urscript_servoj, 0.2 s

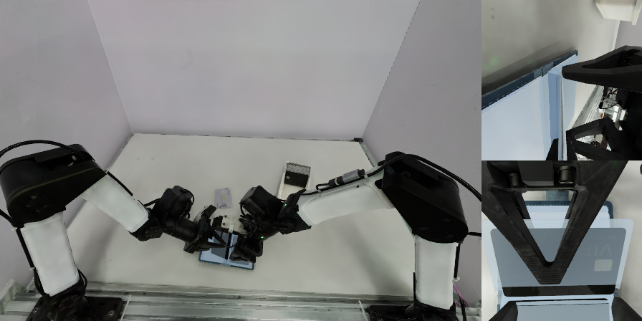R joints 63 114 65 -8 -12 -18, 182 31 30, 6 57 -82, 99 -11 0, 74. L joints -43 104 30 31 43 -59, 178 74 38, -8 -86 -50, -3 -50 86, 3. Camera -183 19 664, 76 0 -65, 2 -100 2
servoj([1.0990, 1.9949, 1.1360, -0.1331, -0.2047, -0.3068]) # right
rq_move(54) # right
servoj([-0.7509, 1.8147, 0.5263, 0.5420, 0.7448, -1.0351]) # left
rq_move(247) # left

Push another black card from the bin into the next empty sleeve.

servoj([1.0978, 2.0009, 1.1394, -0.1499, -0.2043, -0.3075]) # right
rq_move(0) # right
servoj([-0.7530, 1.8142, 0.5288, 0.5505, 0.7436, -1.0385]) # left
rq_move(255) # left
